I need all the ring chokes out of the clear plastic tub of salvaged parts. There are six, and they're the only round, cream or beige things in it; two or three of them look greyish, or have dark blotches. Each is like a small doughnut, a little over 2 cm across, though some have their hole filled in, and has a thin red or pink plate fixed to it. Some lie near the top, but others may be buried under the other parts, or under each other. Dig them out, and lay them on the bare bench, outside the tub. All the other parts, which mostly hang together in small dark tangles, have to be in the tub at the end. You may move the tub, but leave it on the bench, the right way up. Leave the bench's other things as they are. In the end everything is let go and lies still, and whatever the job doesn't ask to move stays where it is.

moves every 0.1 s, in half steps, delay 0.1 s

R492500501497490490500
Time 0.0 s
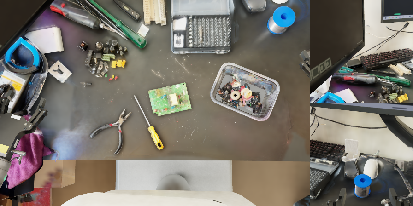C581 R581673305474525593596499527070e569656169 L418675280524527593597501474071e412616150

R484502500492478481500
R480502500488472475500
R482500500489470473500
R478498500489468471500
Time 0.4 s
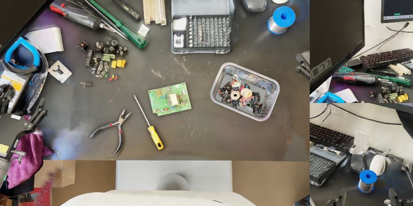C581 R577674305462536585588487545070e579654172 L418675280524527593597501474071e412616150

R478500500489468469500
R474500497489464467500
R474502495487462465500
R474504495485462464500
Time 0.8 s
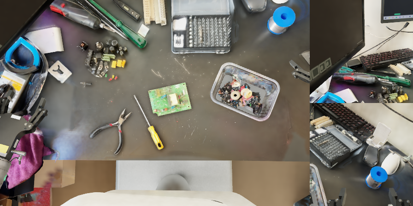C581 R572675304454554570570473566070e595648178 L418675280524527593597501474071e412616150

R473504493485460464500
R471506489486458462500
R473508489486458462500
R471508487486458462500
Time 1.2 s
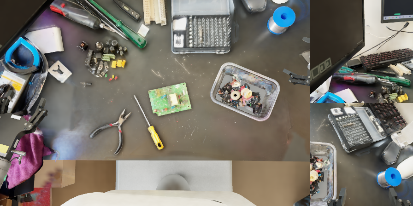C581 R566677301452573549539468586070e611637190 L418675280524527593597501474071e412616150

R475508485486460462500
R476508481488460463500e563392589
R476508481488460463500e556372598
R480514478486460462500
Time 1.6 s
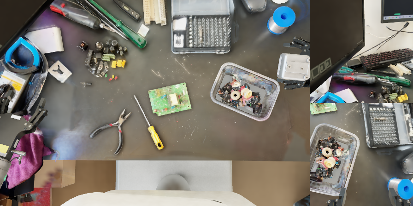C581 R560680297462588527505472596070e622624207 L418675280524527593597501474071e412616150

R486508482488462463500
R479502488489462465500
R462496494493462473500
R465498492492466475500e495448592
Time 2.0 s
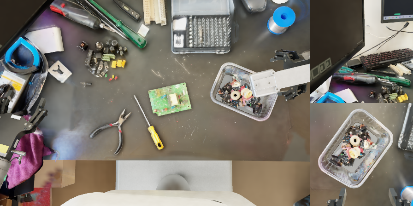C581 R556684291480597509473485595070e622619223 L418675280524527593597501474071e412616150

R483502488493468469500e494420596
R489502489493470469500e486412597
R489502487491468469500e476414598
R498498498496478478500e479438568
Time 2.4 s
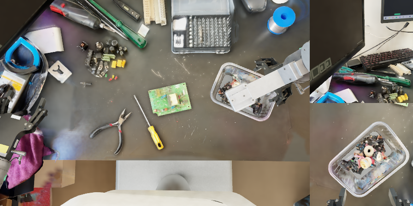C581 R552686286495600499454498589070e620611237 L418675280524527593597501474071e412616150

R505492509501490488500e489466531
R503494510
hold
hold
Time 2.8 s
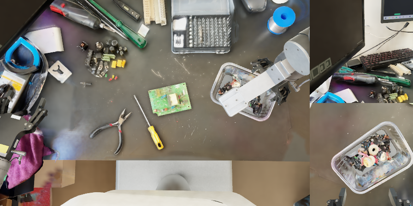C581 R553685287500600500450500587070e618605244 L418675280524527593597501474071e412616150

hold
hold
R473516493500476500466
R445532486500450500466
R434538481500440500478
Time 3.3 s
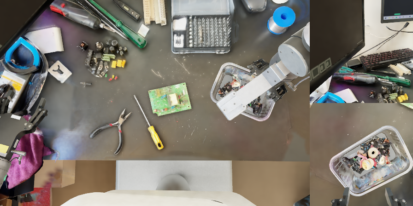C581 R548688287500600500436500577042e616606248 L418675280524527593597501474071e412616150

R437536484500442500495
R463522488498468500500e476490536
R488508495498492500500e490484517
R503498506
